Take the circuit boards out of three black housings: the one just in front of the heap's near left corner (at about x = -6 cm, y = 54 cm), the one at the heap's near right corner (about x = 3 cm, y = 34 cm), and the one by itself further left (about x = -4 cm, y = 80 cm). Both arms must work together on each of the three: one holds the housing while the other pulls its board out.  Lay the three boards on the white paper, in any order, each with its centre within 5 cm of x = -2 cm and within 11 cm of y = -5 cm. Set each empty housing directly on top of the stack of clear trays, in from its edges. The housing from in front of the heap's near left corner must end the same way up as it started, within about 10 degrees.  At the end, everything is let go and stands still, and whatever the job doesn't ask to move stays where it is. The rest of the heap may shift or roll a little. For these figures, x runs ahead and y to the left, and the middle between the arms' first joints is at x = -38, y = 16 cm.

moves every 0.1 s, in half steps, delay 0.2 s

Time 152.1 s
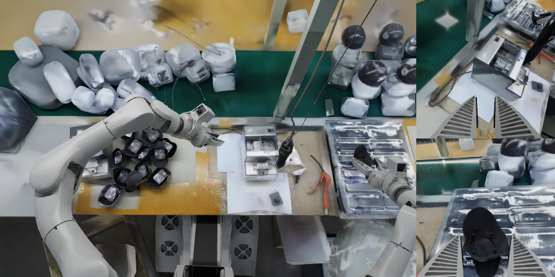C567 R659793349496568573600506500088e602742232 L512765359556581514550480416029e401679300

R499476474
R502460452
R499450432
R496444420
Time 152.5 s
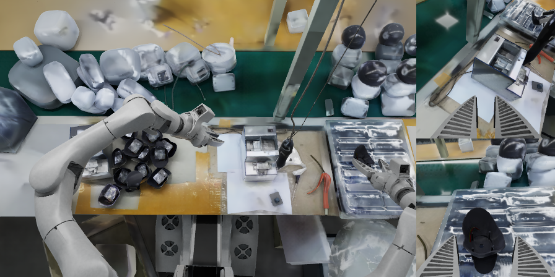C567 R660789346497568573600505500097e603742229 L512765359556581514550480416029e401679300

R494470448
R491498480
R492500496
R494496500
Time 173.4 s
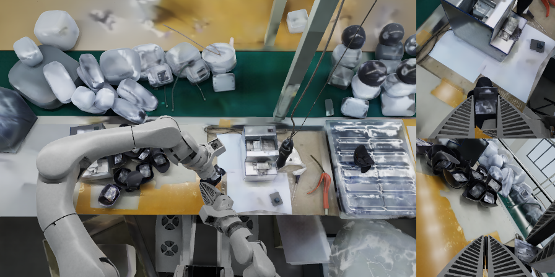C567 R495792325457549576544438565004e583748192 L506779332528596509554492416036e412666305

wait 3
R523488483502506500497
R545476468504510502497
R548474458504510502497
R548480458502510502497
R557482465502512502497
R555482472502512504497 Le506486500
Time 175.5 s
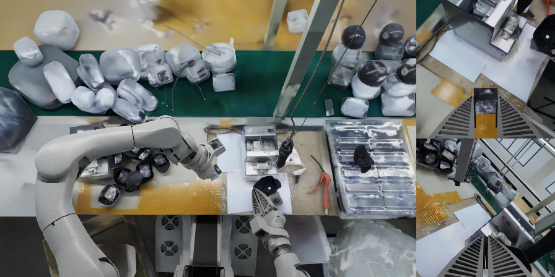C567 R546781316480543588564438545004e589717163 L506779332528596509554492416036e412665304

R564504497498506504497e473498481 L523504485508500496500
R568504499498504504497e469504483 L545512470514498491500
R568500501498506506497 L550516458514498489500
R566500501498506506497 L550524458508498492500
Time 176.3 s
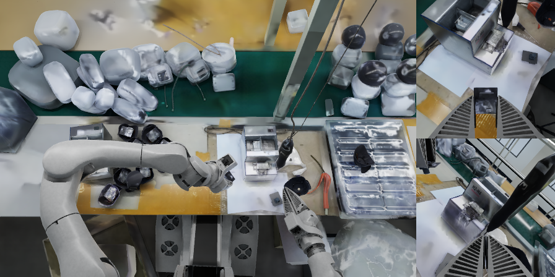C567 R575781316484545588571443542004e585716159 L520782326535591522554499416036e415670306

R568496507500506504497 L551538474502504496500
R566496505498506504497 L551540474
R568496505498506504497e495524512 L553540476500502498500e553520512
R564498505e495528514 L551540476502504496500e550518510
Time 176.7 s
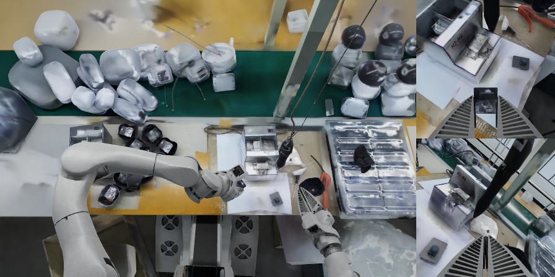C567 R589782316487546588574446539004e583719160 L531789321538589523553500415036e423677309

R568496507500506504497 L551538478502504496500
R570496507500506504497 L551540478502502496500
R566496507500504502497 L549540478502502496500
R564496507500504502497 L539550480502504498500
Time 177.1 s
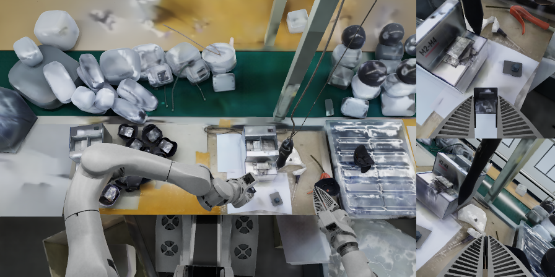C567 R604782317489547588577449537004e584723163 L542796318541588524551500414036e432682311

R566496507498504504497 L532560489502504498500
R566496507498504504497 L530562489500502496500
R566496507500504504497 L516538489
R566496507500504504497 L502516490
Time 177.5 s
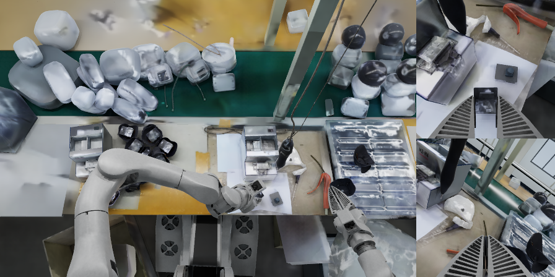C567 R618782317492548587580451535004e588724167 L550805316544586526550501413036e440689311

R566494507500504502497 L498506498e510486502
R564494509500504502497 L498506498e512482501
R566496509500504504497
R566494507500504504497
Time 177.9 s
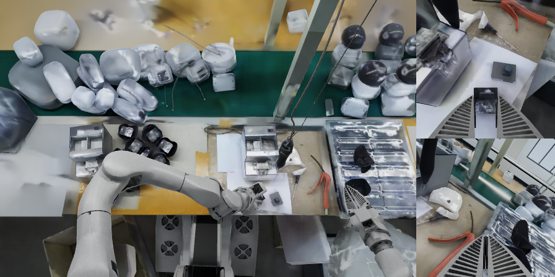C567 R633782318494549587582453532004e592726172 L551808314545586525550500413036e442692310

R568494507498504502497 L496504500
R568494509498506502497 L496504500
R566494509e520516539
R566496507500504504497e520516543 Le510484502
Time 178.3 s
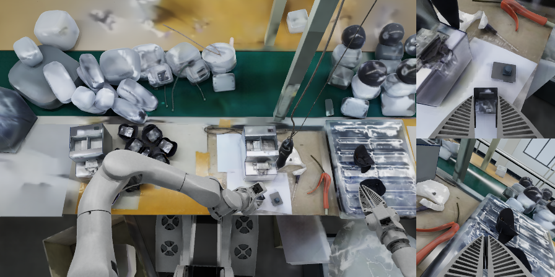C567 R647782318496550587585456529004e597728178 L551808315545586525550500413036e442690311

R569496511500506504497 Le510484502
R563494511 L504494504
R538494508
R526504507500502502497
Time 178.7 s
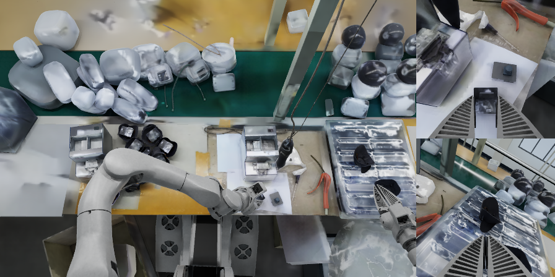C567 R661782319498551586587458526004e601730185 L551808315545586525550500413036e443689311

R522512507
R520516505500502502497
R516510505 Le510486502
R512510505 Le510484502
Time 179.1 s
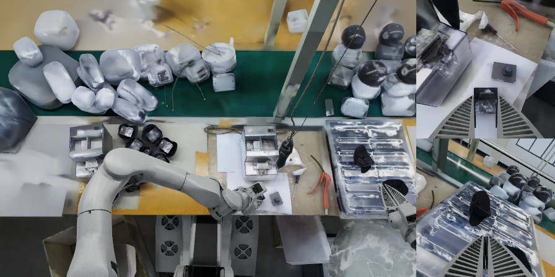C567 R668784319500551586588459525004e604730190 L551808315545586525550500413036e444688311

R508508506500500502497 L502496504
R506506506
R502506504
R502506504
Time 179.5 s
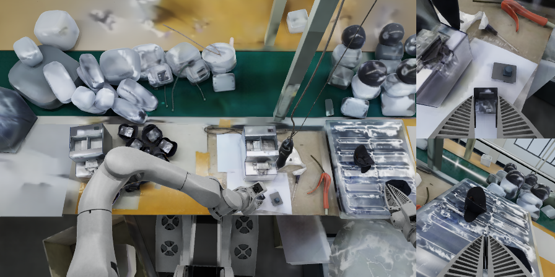C567 R672785319500551586589460523004e605731194 L551808315545586525550500413036e445687311

R502506504
R502506504 Le510486500
R500504504500500500497 Le512486499
R496502504 L504496502
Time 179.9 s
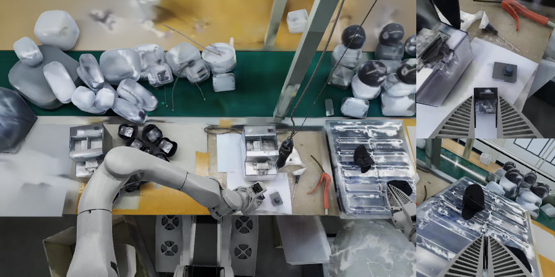C567 R674787319501551586589460523004e605732195 L551809315544586525550500413036e445686311

R494502502
R496502502
R498504500
R498504500
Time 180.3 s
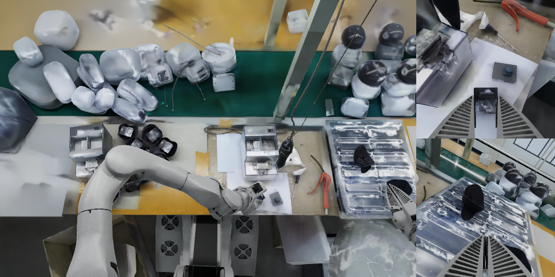C567 R674786320500551586589460523004e606732196 L551808315545586525550500413036e446685311

R498504500
hold
hold
hold
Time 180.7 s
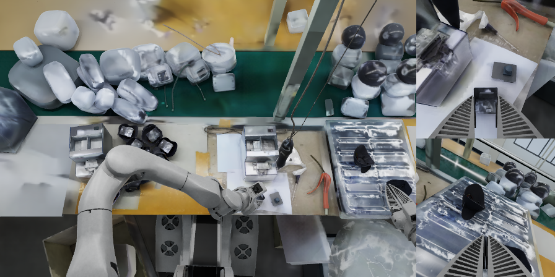C567 R674787320500551586589460523004e606732196 L551809315545586525550500413036e446685311

hold
R500498500500500500540 L500498500500500500514
R500498498500500500540 L498498500500500500509
R500496496500500500540 L498496500500502500505
R498494496500500500540 L498496500
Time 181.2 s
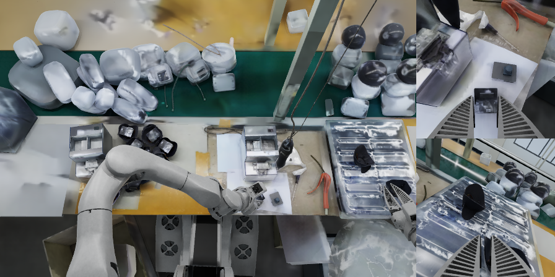C567 R673787320500551586589460523027e605732196 L551808315545586525550500413042e446685311

R497480482500500500540 L492480496
R497466468500500502529 L486466493
R490452446498500502514 L478438493
R485444433498500502505 L472420491
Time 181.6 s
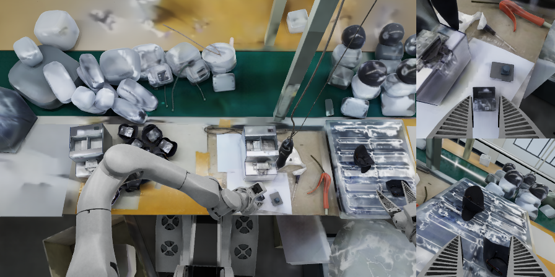C567 R673784318501551586589460523086e605731193 L550806313545586524549499413045e444682311

R486472453 L482446499
R491500480 L492482506
R496500496 L496498502
hold
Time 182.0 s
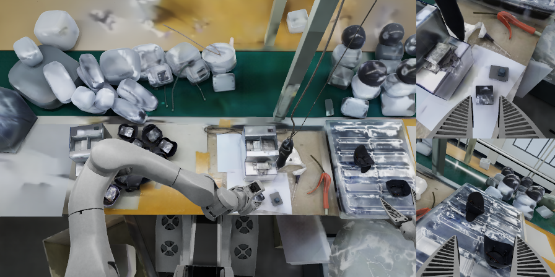C567 R672776309500551586589460523094e603727185 L547795312545586524549499413045e439675311

hold
hold
hold
hold
hold
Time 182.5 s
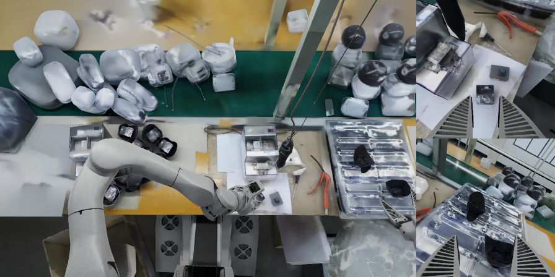C567 R671776309500551586589461523094e603727184 L547795312545586525549500413045e438675311

R470502503498500500500 L478486511
R440502507496498500500 L455472520498498500500
R432504505494498502500 L447466524
R434506503494500502500 L447464526498496500500
R432506505494500502500 L447464526
R432504505 L449464528498498498500
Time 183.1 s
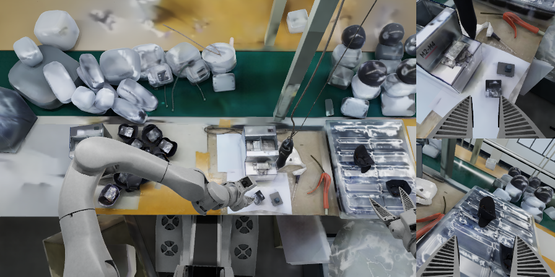C567 R660776310498554584589463525094e600725179 L538790315544586524550499413045e430670310

R432504505496498502500 L451464534496498498500
R428508503494498502500 L452466542
R428510505494500502500 L454466544498498498500
R428508505494500502500 L462468550498498496500
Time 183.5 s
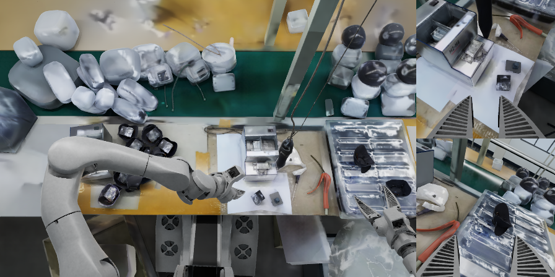C567 R646776312497556583589464527094e597723173 L529783320545587522551496414045e419664306

R426508505494498502500 L467470562498498494500
R428508505494498502500 L471472563498498494500e459502482
R430508505494498502500 L473474565498498496500e467506485
R428506507494500502500e488506495 L473484561496498496500
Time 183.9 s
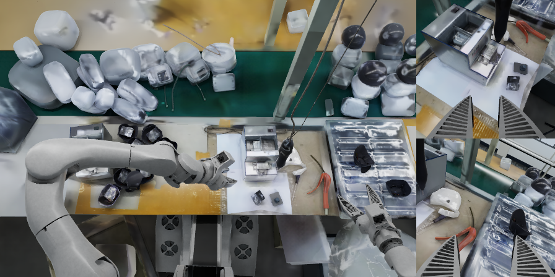C567 R632777313496559580590467529094e594721170 L522776329548586520551492414045e410659302

R428506507496500504500e490508496 L477482559496500494500
R430502509496498502500 L479478563496500494500
R430504509 L479476567498498496500
R428506509496498502500 L479478565498498496500
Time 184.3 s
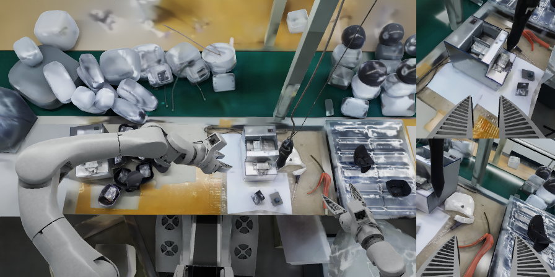C567 R617777314494562578590470531094e593721168 L518772341551584517550487414045e405660300

R428504507494498502500 L479478563498500494500e496508500
R426502509494498502500 L479476565498500494500e498510502
R428500511 L477488557494498496500
R430500511496498502500 L485496533
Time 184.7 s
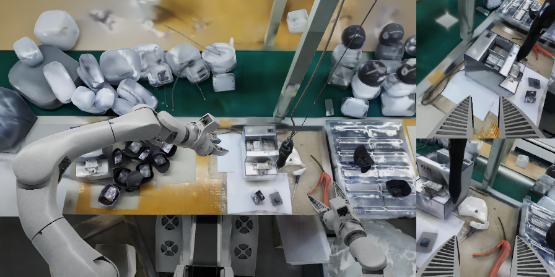C567 R603779315492565576590472533094e593722169 L514766354555582516550483415045e405659299

R426502511 L496500510
R428500511496498500500
R428500509498492502500
R428500511500488502500
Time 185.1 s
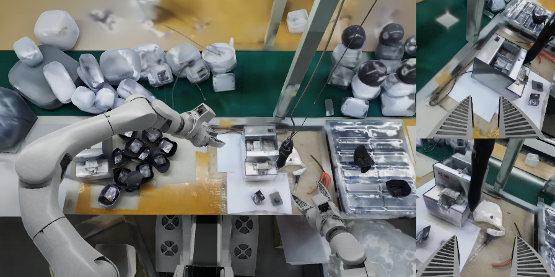C567 R589780317490568573590475535094e594725172 L512764359555582514550481416045e406659300

R432502509500488500500e507514520
R430502509500486500500
R430500509502486500500
R434502509502488500500
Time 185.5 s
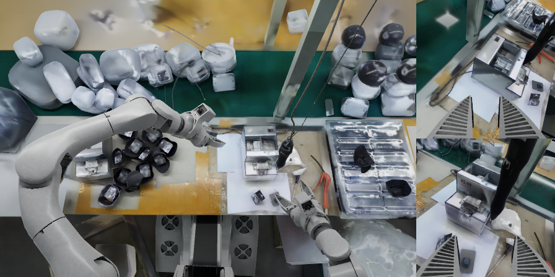C567 R574781317484569571588478542094e596727176 L512764359555582514550481416045e406659300

R434502507502488500500
R430502507502486500500
R432502509500486500500
R434502509500488500500
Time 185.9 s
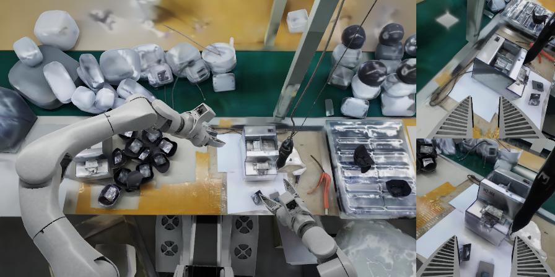C567 R559782318476568569584479550094e598729180 L512764359555582514550481416045e406659300

R430500509502488500500
R432500509502486500500
R434500511502486500500
R432500511502488500500
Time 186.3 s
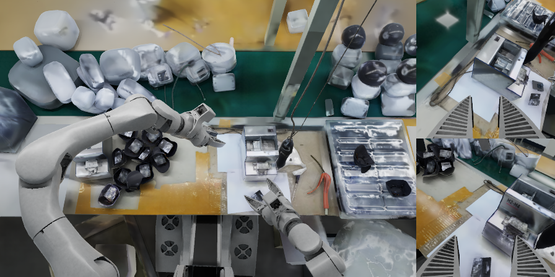C567 R544784318469569566579480558094e600732188 L512764359555582514550481416045e406659300

R434498511502488500500
R435496513502488500500e517514561
R435498513502486500500e517512565
R443500517504488498500
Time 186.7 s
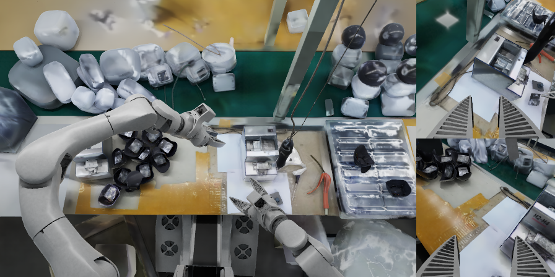C567 R529785318462569562574482565094e602737197 L512764359555582514550481416045e406659300

R441500517504488500500
R437498517502488500500
R441500517502490500500
R439494519504490502500e495516566
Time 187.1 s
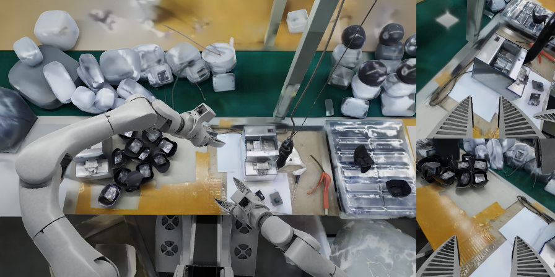C567 R515787317455569558567483572094e602740209 L512764359555582514550481416045e406659300

R437496515504488502500e495512566
R441496517504488500500
R439496517506490500500
R437496513508490502500
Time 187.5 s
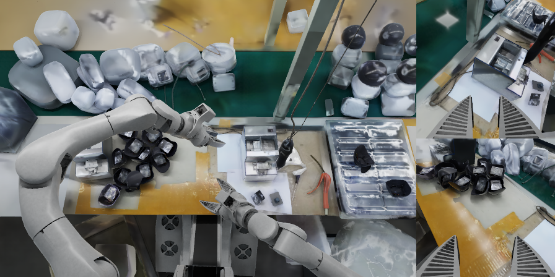C567 R500788317449568552560485578094e600745220 L512764359555582514550481416045e406659300

R438496509508490502500e488508545
R436496505508490504500e490506536
R434494505512490503500
R434496501512492503500
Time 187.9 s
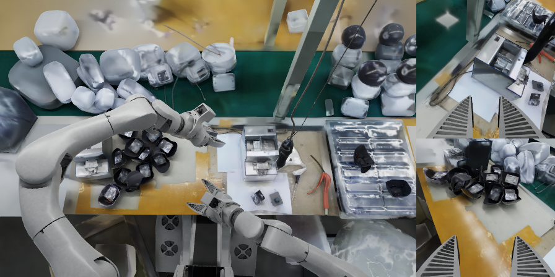C567 R487789316444566550554483583094e596748228 L512764359555582514550481416045e406659300

R434496497510492506500
R432496495512490505500
R436498493512490503500
R434498493510490506500
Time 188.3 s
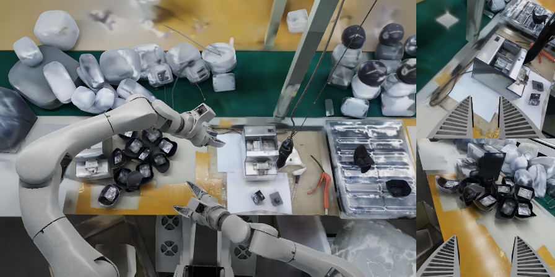C567 R473790313439561550548479585094e593750231 L512764359555582514550481416045e406659300

R432496493510490506500
R434498491510492504500
R431498489510490506500
R429498489512490505500
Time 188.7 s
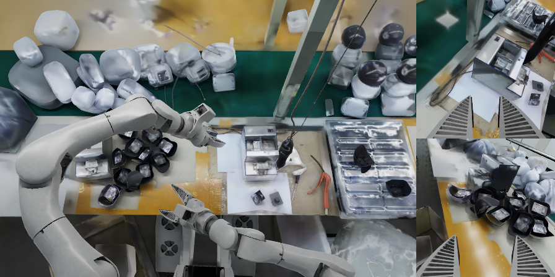C567 R459790310433556549542474587094e589752234 L512764359555582514550481416045e406659300

R433500489510490504500
R431498489510490506500
R429498489510490506500
R431500485510490504500
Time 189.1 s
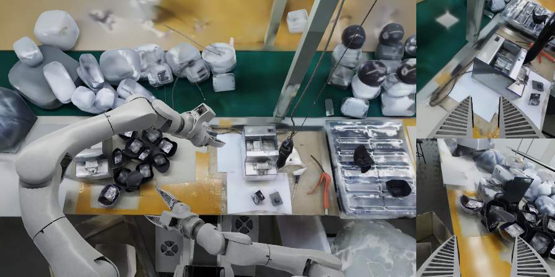C567 R445791306428551547537470588094e583755236 L512764359555582514550481416045e406659300

R429498485510490504500
R429500485510490506500e460512504
R435500487510490506500e464510502
R457502486504492504500
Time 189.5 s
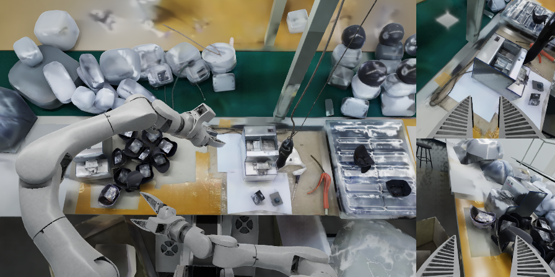C567 R432791303424546546531465588094e576757239 L512764359555582514550481416045e406659300

R466500490504494502500
R466500492506494502500
R468500491506494502500
R474500495506496502500
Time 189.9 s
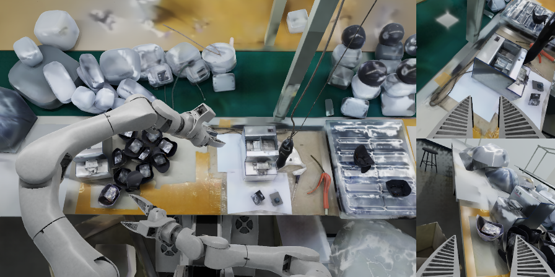C567 R423792301420542543528462588094e571758239 L512764359555582514550481416045e406659300

R478500495
R482500495502498502500
R486500499504498502500
R488500499
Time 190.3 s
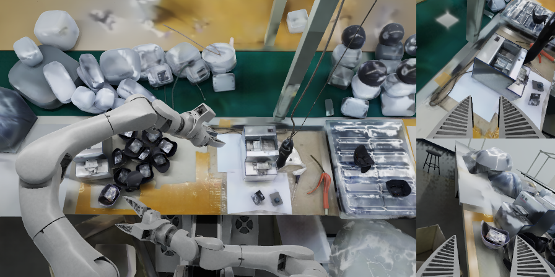C567 R418792299419540542526461588094e568759240 L512764359555582514550481416045e406659300

R490498498
R490498500504498500500
R490502500
R492502500
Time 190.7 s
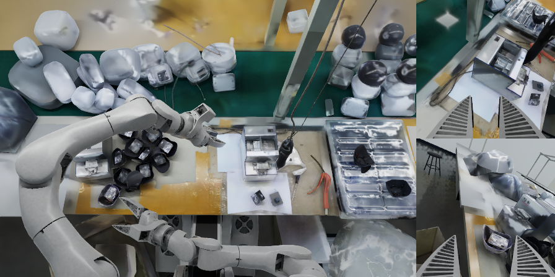C567 R415792298418539542525460588094e567759240 L512764359555582514550481416045e406659300

R496500498
hold
hold
hold
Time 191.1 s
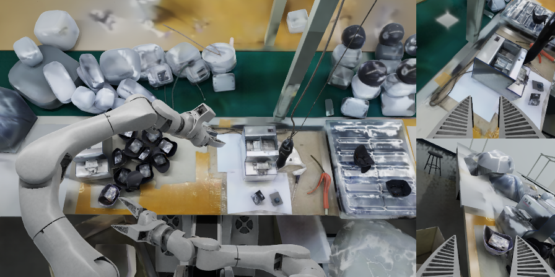C567 R414792299418539541525459588094e565759241 L512764359555582514550481416045e406659300

R478510509502500500460
R459522522500504502460
R451526526500506502460
R449526524500506502481
R469512515500502500490
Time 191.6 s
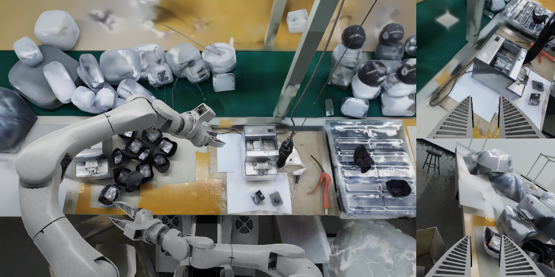C567 R409796301418539543526459587045e561760241 L512764359555582514550481416045e406659300

R473510515500502500500
R471516519
R471514521500504502500
R485504517
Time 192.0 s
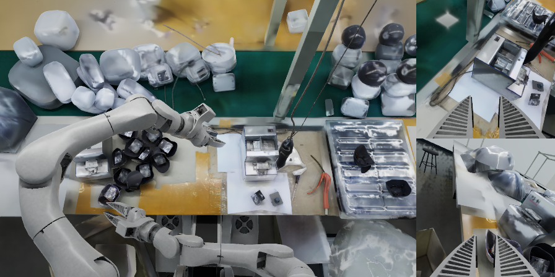C567 R402800304419539544527459587030e553760241 L512764359555582514550481416045e406659300

R487504513
R487506513
R487506515
R489504515
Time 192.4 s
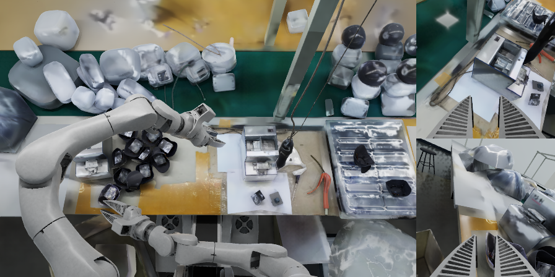C567 R398802306419539545529459587030e548760242 L512764359555582514550481416045e406659300

R491502512
R492502510
R492502510
R492502510
